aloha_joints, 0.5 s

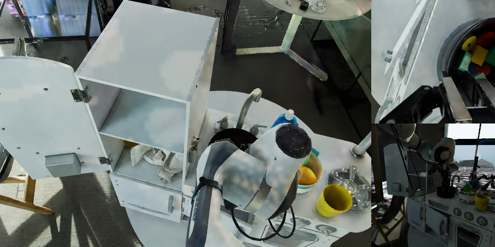R joints -12 -11 -2 -123 11 125 56, 547 -103 75, 25 10 -96, 94 23 26, 26. Camera 144 24 869, 57 5 -82, 14 -99 3
[-0.204, -0.185, -0.040, -2.150, 0.185, 2.189, 0.982, 0.30]

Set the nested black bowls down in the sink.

[-0.229, -0.328, -0.054, -2.123, 0.145, 1.999, 1.000, 0.76]
